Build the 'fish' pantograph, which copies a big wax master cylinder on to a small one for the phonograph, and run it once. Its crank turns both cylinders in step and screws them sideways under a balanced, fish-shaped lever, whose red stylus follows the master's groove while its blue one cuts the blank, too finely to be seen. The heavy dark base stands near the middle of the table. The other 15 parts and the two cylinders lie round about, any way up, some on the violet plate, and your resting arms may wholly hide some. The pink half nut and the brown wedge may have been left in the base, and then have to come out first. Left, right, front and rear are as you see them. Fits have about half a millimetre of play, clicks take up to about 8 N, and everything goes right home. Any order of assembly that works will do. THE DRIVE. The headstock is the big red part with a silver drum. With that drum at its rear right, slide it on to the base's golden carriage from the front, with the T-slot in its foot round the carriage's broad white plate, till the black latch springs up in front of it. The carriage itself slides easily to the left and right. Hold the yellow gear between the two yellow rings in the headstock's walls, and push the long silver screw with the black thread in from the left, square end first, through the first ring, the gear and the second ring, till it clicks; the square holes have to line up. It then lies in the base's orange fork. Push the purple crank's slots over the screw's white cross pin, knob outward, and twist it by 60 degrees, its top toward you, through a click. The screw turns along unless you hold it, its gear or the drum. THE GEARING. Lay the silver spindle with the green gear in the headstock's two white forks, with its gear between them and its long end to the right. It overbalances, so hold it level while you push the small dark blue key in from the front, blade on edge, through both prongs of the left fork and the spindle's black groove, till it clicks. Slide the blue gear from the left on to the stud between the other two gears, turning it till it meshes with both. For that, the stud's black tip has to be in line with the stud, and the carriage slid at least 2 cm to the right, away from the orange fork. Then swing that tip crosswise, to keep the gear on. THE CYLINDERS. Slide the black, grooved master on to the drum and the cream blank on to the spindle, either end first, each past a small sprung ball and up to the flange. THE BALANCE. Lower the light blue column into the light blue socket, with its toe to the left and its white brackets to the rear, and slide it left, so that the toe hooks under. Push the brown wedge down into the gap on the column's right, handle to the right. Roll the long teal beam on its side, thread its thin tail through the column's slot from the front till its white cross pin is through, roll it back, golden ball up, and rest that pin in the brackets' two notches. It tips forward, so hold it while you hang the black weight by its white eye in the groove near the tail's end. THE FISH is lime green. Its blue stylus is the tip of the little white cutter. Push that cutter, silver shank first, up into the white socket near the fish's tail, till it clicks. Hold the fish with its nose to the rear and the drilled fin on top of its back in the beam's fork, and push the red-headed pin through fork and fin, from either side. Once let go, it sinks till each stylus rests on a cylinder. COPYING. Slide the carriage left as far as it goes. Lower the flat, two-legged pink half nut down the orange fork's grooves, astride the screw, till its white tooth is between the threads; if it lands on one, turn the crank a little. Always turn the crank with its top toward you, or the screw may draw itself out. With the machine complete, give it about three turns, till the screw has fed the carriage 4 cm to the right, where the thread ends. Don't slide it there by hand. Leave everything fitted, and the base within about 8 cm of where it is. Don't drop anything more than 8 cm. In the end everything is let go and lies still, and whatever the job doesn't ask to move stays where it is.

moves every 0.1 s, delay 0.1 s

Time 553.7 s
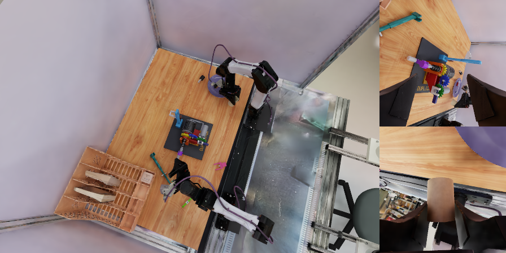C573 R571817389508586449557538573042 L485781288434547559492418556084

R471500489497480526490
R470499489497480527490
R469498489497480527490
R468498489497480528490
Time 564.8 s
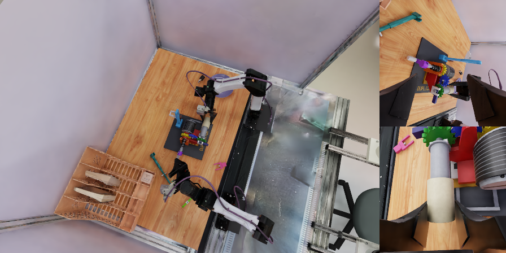C573 R529817355485546413408525529042 L485781288434547559492418556084

R499498500
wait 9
R497498497503499499490
R495496494507497499490
R494497491507497499490
R492498489506497500490
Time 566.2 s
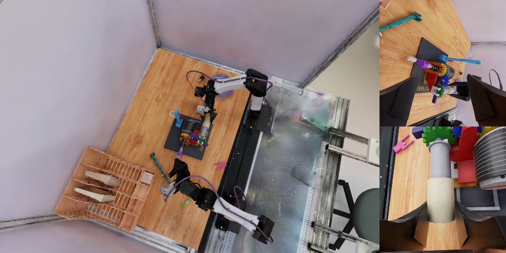C573 R529817354485548413408525529042 L485781288434547559492418556084

R493499488504499500490
R494500489
R495499489
R497499488
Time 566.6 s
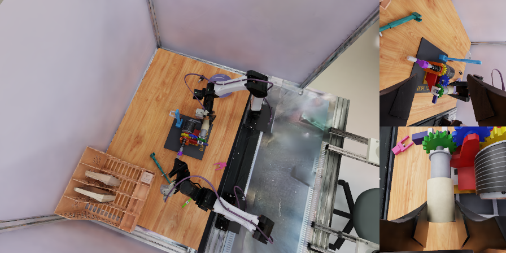C573 R527816350487550414407524528042 L485781288434547559492418556084

R497499488
R496499489
R495500489501499499490
R494500489
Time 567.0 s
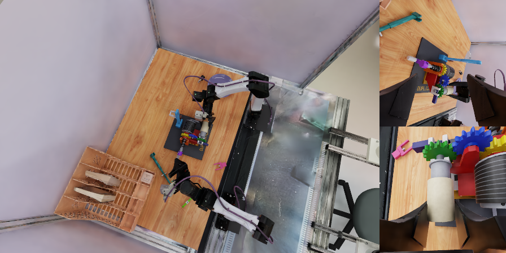C573 R526815347486551415407523529042 L485781288434547559492418556084

R493501488
R492502486
R492503486
R493503486
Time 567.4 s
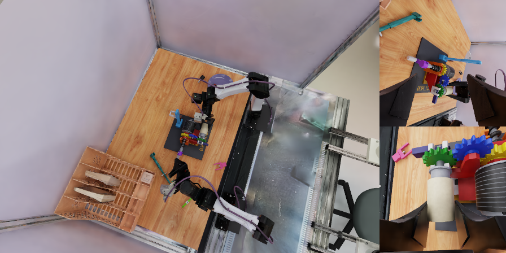C573 R525815345487551415407524529042 L485781288434547559492418556084

R494504489
R495503491500499501490
R497503492
R498501493499498502490
